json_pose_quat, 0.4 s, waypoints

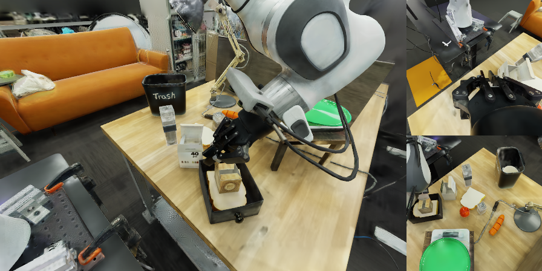R 415 -218 156, -52 48 -70, 67 74 0, 20. Camera 197 -385 445, 59 50 -63, 65 -76 1
{"arm": {"position": [0.415, -0.218, 0.156], "rotation": [0.359, -0.333, -0.860, -0.141], "gripper": 0.020}}

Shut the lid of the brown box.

{"arm": {"position": [0.432, -0.229, 0.162], "rotation": [0.360, -0.333, -0.861, -0.136]}}
